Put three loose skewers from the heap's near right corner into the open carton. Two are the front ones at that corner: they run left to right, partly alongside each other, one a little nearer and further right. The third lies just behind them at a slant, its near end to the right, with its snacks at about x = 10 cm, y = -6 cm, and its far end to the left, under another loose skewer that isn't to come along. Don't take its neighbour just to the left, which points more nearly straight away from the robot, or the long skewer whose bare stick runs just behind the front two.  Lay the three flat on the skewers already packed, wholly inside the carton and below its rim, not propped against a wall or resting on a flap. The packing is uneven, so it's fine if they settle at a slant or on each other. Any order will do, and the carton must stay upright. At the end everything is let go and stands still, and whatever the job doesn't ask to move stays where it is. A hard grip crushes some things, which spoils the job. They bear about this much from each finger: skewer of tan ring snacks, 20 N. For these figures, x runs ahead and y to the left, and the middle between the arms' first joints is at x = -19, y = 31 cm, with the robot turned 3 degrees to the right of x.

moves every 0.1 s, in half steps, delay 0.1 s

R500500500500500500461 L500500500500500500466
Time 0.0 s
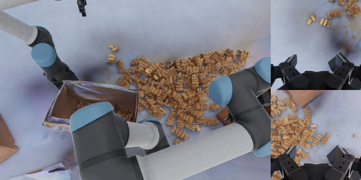C566 R594680307501600496501496400085 L432682451498600497511497401085

R500500500500500500461 L500500500500500500466
R500500500500500500461 L500500500500500500466
hold
R500500500500500500470 L500500500500500500476
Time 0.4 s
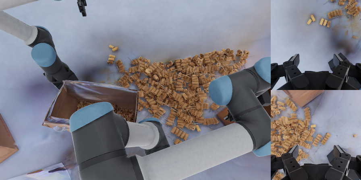C566 R594680307501600496501496400061 L432682451498600497511497401061

R500500500500500500485 L500500500500500500491
hold
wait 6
L500500500501454501500
L500500500503406503500
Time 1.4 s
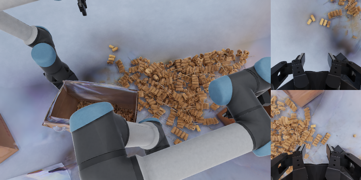C566 R594680307501600496501496400046 L432682451498600497512497401051

L500500500504362504500
L500500500504334504500
L500500500503318506500
L500500500503310506500
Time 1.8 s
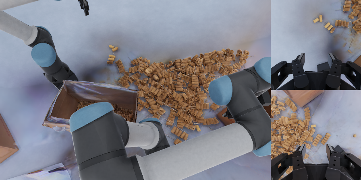C566 R594680307501600496501496400046 L432682452498600497563499423051

L500500500503304506500
L500500500503298506500
L500500500504292507500
L499502499504286507500
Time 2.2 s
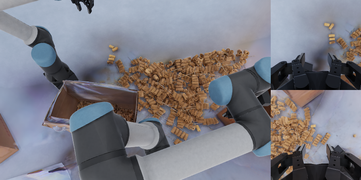C566 R594680307501600496501496400046 L432682451498600497599501483051

L499502499503328506500
L499502499504368504500
L499502499503410503500
L499502499501448501500
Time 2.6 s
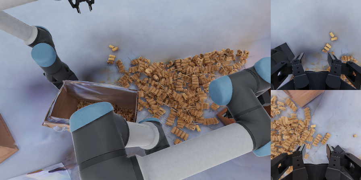C566 R594680307501600496501496400046 L432682451498600497589503546051

L499502499501474501500
L497502500500488500500
hold
hold
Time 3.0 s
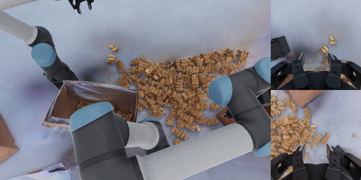C566 R594680307501600496501496400046 L432681451498600497583503555051

hold
hold
hold
hold
hold
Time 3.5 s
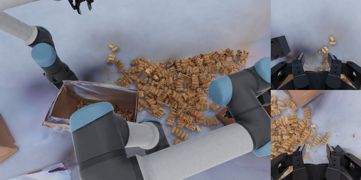C566 R594680307501600496501496400046 L432682451498600497583503556051

R509516495500504503500
R531560480501514507500
R556624457499530514500
R574700424500548524500
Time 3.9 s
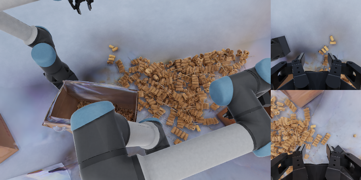C566 R598686305498600496495496400046 L432682451498600497583503555051

R562678432501542521500
R554726405503554527500
R529762381506566533500
R514718400506556527500
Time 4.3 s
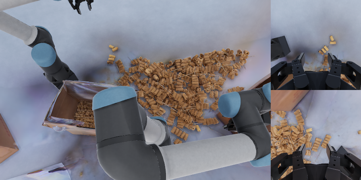C566 R606712294487599498474495404046 L432682451498600497583503555051

R481744385507566531500
R441750386510572534500
R443698411509558527500
R413694420510562529500
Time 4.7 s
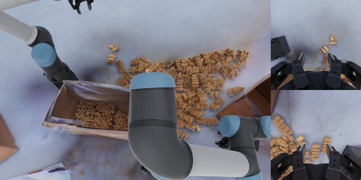C566 R603737282477597506452493412046 L432682451498600497583503555051

R395674439512562527500
R389652456512558527500
R401618472509548522500
R427576486508534514500
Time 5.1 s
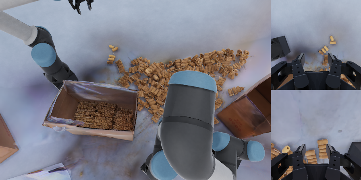C566 R591759274468593517432490427046 L432682451498600497583503555051

R452544495505520509500
R473522500503510506500
R484512501503506503500
R491506502
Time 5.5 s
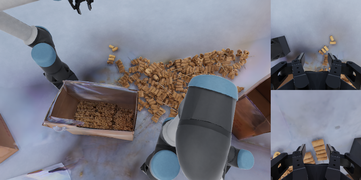C566 R587762273467592521428490432046 L432682451498600497583503555051

R493504501
R494502503
R496502501
hold
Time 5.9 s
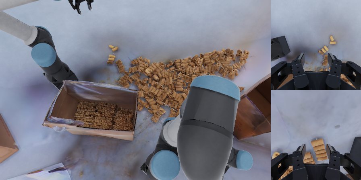C566 R586763273467592522427490432046 L432682451498600497583503555051

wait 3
R500506500
R493524504
R484548509
R474564513
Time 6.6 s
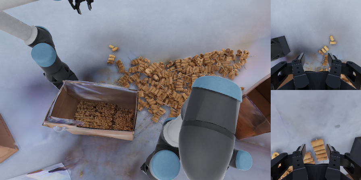C566 R586764274467592522427490432046 L432682451498600497583503555051

R468570516
R470560514
R477542510
R484524506
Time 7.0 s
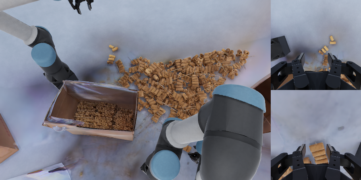C566 R582772275467592522427490432046 L432682451498600497583503555051

R491512505
R494506503
R497502503
hold
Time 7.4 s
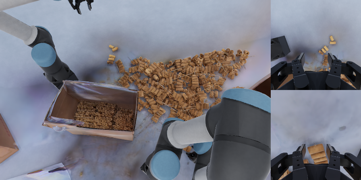C566 R581774276467592522427490432046 L432682451498600497583503555051

hold
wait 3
R501500499499500499492
R501500499499500499492
R501500499499500499492
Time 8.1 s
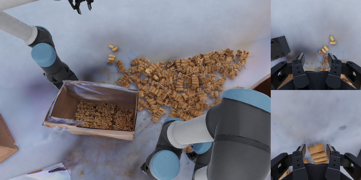C566 R581774276467592521427490432043 L432682451498600497583503555051

hold
hold
hold
hold
